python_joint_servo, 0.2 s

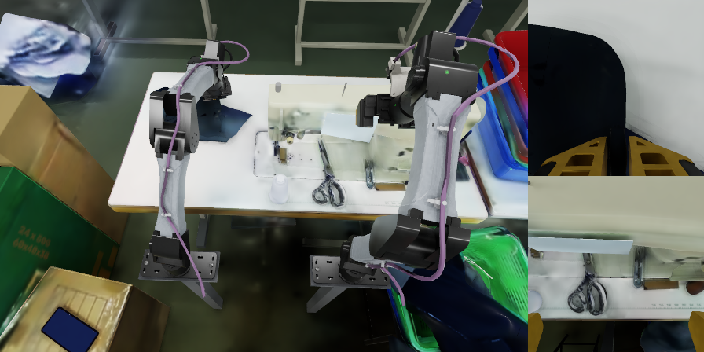R joints -12 77 97 -83 -6 -10, 274 -270 307, 47 1 -88, 0 -100 0, 93. L joints -7 137 118 -42 -8 -16, 578 185 71, 50 8 -86, 19 -98 2, 9. Camera -195 -9 838, 50 2 -86, 4 -100 0
right.servo_j([-0.204, 1.335, 1.692, -1.449, -0.100, -0.182])
right.gripper.move(0.093)
left.servo_j([-0.118, 2.385, 2.054, -0.728, -0.140, -0.274])
left.gripper.move(0.009)

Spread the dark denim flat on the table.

left.servo_j([-0.107, 2.256, 2.014, -0.661, -0.165, -0.273])
left.gripper.move(0.000)
